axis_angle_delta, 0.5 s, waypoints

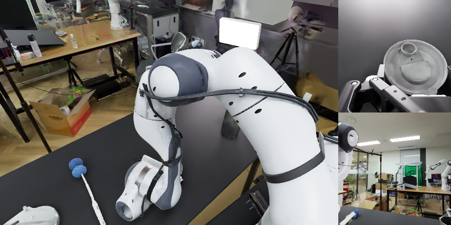R 448 10 9, 38 -80 -45, -91 -42 -2, 85. Camera -10 342 803, 64 -44 -63, -56 -83 0

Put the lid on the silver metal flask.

position: 0.3 -2.6 8.3; rotation: -0.05 -1.00 -0.04 12.4; gripper: 4.5
